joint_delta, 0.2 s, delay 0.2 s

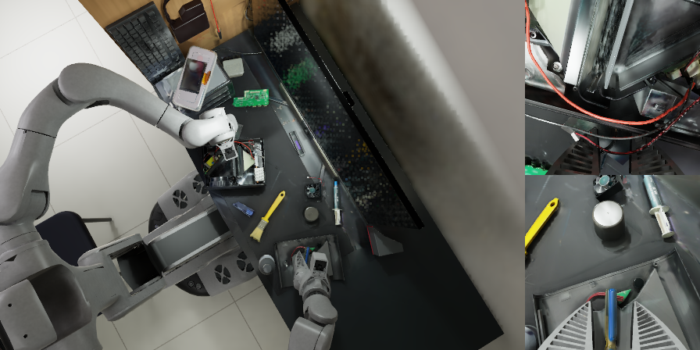R joints 0 -69 -96 -105 62 -56 27, 531 -250 51, 20 30 -93, 76 -64 -4, 46. L joints -5 48 111 -106 0 51 -70, 506 257 20, 5 20 -98, -98 17 -2, 38. Camera 479 -58 1309, 5 9 -99, 86 -51 0

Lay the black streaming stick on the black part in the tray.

R537457513463497490531506 L374515541454443504464567
